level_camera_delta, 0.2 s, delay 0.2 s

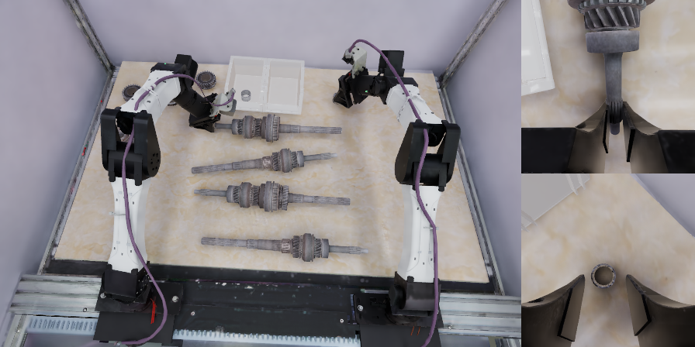R 264 799 709, -58 56 60, 71 -1 70, 53. L -145 816 591, 56 83 3, -10 10 -99, 17. Camera 840, 0 89 46, 100 0 0

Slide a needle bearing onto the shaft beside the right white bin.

R496518504499499500499 L502498499500499502483
